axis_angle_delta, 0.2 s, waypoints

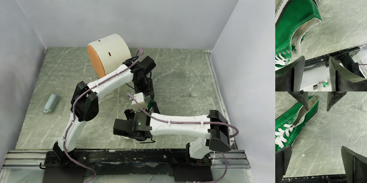R 159 -85 173, 81 -16 -57, 10 -91 40, 85. L 264 -96 121, -5 -37 -93, 9 -93 36, 41. Camera -183 -7 953, 52 -3 -85, -1 -100 3

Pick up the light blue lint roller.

right position: 0.0 0.0 0.0; rotation: 0.85 -0.10 -0.52 0.5
left position: 0.8 6.1 4.3; rotation: 0.27 -0.85 -0.45 5.6; gripper: 8.2
